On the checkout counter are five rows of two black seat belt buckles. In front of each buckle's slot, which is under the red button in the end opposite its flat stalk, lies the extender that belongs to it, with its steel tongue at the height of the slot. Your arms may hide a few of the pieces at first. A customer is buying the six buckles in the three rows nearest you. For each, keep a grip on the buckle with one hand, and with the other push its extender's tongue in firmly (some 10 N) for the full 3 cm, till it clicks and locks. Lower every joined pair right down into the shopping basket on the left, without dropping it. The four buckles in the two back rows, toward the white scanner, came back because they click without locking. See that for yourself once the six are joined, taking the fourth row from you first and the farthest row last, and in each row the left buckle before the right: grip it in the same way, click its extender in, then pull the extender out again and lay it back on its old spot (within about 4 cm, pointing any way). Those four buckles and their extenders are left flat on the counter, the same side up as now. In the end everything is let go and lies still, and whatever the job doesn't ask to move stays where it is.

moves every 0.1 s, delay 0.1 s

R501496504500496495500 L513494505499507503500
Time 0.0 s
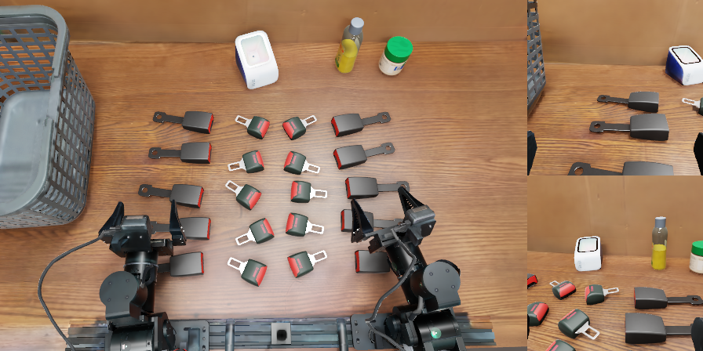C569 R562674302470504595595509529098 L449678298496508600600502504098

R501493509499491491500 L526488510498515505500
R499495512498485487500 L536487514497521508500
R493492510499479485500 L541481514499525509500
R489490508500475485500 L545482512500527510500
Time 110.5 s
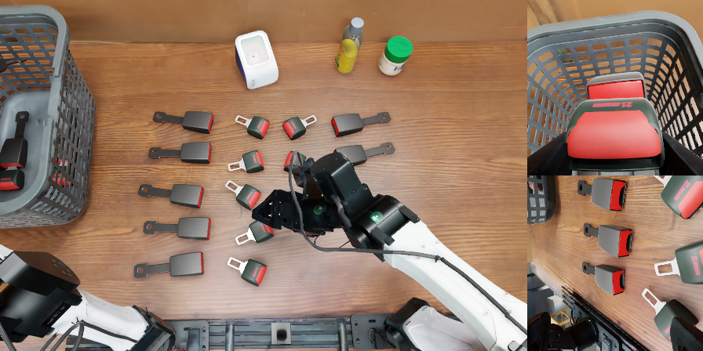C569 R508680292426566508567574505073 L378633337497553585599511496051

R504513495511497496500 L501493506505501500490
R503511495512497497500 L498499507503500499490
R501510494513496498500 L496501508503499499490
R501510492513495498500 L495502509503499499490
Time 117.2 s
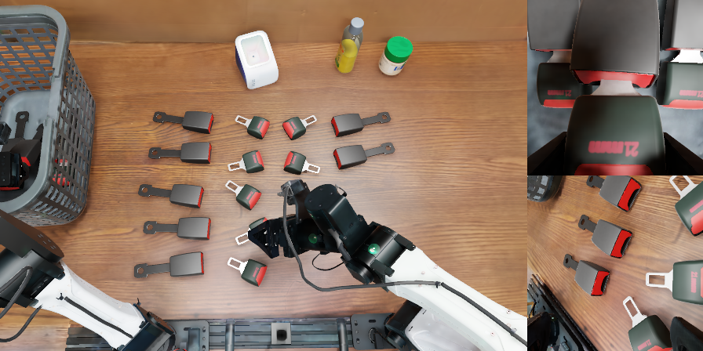C569 R506684287426565517566566536073 L371692318496597524600503505051

L512566475477499492490
L513567473477499492490
L514567475478499492490
L514567476479498492490
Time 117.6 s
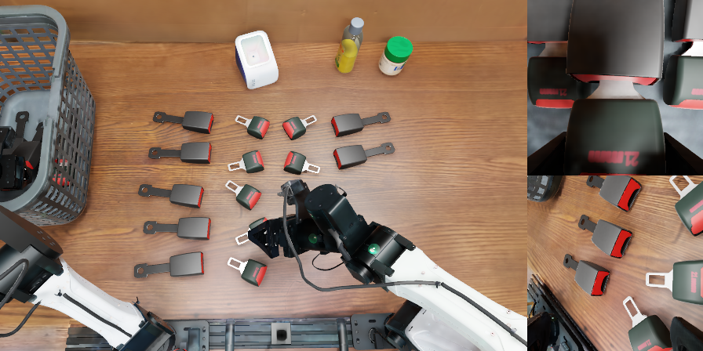C569 R506684287426565517566566536073 L371696317496598518600503505051

L514565477480498492490
L514563478480498492490
L514559478481499493490
L514556479482499493490
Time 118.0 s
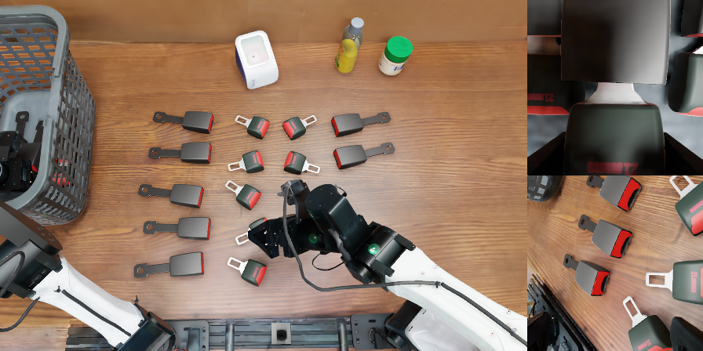C569 R506684287426565517566566536073 L371702317497599514600502506051

L514554478483499493490
L516554476482499492490
L516552475483499492490
L516551475483499492490
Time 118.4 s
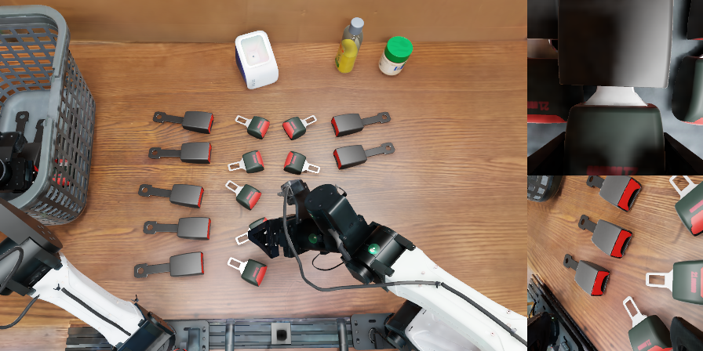C569 R506684287426565517566566536073 L371703317497599513600502506051

L515550475483500492490
L515548476483500492490
L515548476483500492490
L515547476483500493490
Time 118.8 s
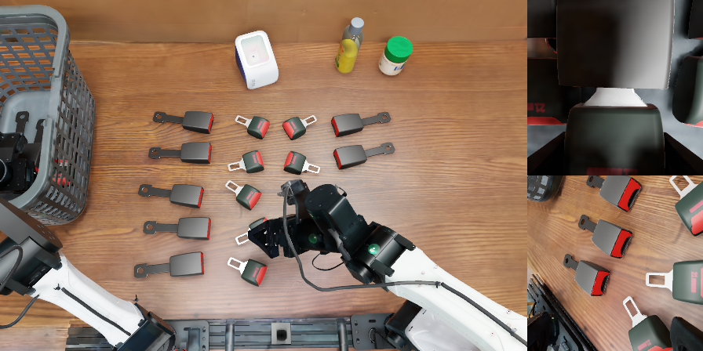C569 R506684287426565517566566536073 L371705317498599513600502507051

L514543477484500493490
L510532479487500495490
L505519481490501497490
L505517481491501497490
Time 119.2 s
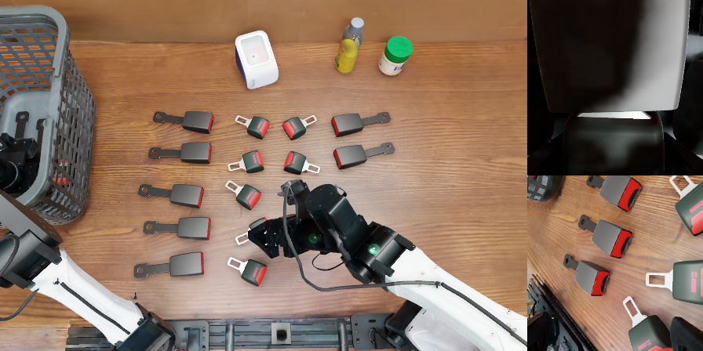C569 R506684287426565517566566536073 L374711317501600508600498507051

L505517481491501497490
L501503487495500500514
L496490493499500503510
L493479498503500505507
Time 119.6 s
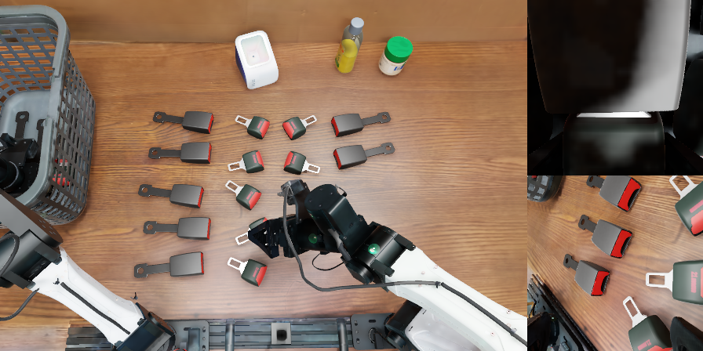C569 R506684287426565517566566536073 L374712316500600506600499507056

L494479500504500504500
L495480499504500503500
L494466500506500505500
L493453502509500508500
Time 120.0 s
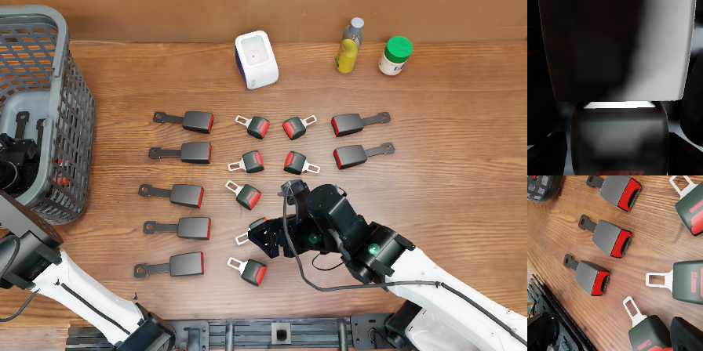C569 R506684287426565517566566536073 L373710316499600506600501507060

L493450503509500509500
R499502498503499500500 L496445504510502508500
R498503496506497500500 L498447504509504506500
R499505494508496499500 L498446506510506506500
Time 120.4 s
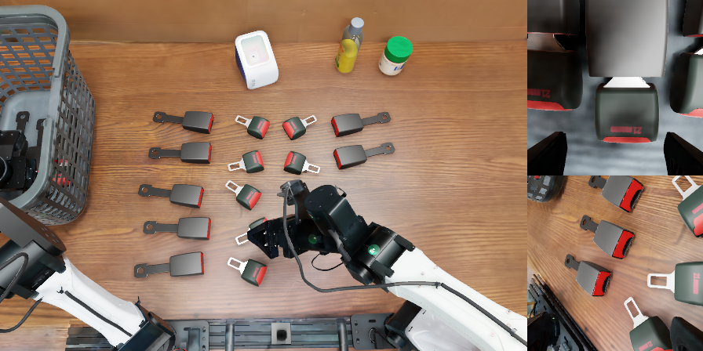C569 R506684287425564517565566537073 L373700316493599512600506508060

R499507493512494499500 L500439508511508507500
R498508492515493498500 L503433507512510507500
R498509493515493498500 L505436506512510507500
R498509493516493497500 L507438505512512507500
